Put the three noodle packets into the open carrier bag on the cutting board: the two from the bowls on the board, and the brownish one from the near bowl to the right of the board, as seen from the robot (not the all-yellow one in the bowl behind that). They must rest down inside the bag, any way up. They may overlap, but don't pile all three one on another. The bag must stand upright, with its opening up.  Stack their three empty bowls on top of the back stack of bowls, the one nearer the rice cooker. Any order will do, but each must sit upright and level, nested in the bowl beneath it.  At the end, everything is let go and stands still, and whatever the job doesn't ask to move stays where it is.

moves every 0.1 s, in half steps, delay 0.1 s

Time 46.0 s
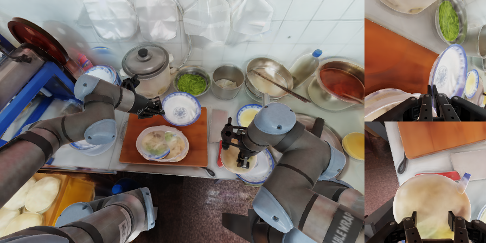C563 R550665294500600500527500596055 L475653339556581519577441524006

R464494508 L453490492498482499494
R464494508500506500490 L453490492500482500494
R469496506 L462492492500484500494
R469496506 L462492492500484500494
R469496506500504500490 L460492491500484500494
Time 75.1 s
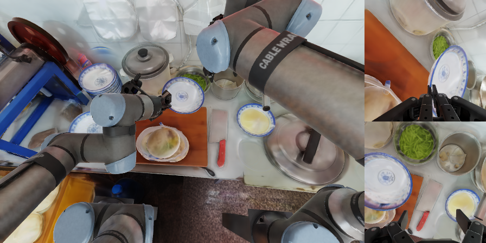C563 R533619352500600500597500526087 L476639340529578555555439557005

L312472474492390479495
L335478469495400481495
L361484467497414481495
L388488471499432487495
L421492476500450489495
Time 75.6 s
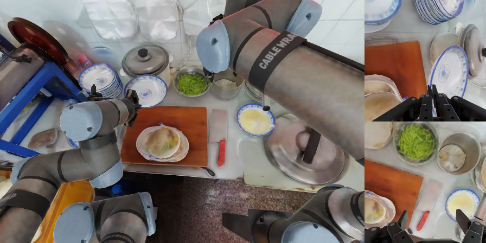C563 R533619352500600500597500526087 L451636336506578562512438578005

L448496484501468494495
L471498492500482496495
L485500495501490498495
L492500499
L496500500
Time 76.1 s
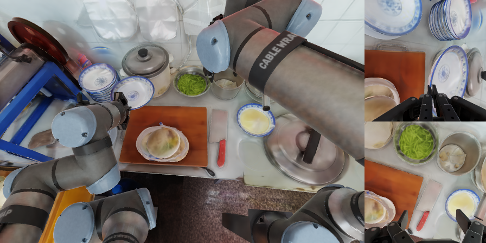C563 R533619352500600500597500526087 L445635334500578562500438578005

hold
hold
hold
L488496512500498500495
L462488542500490500495
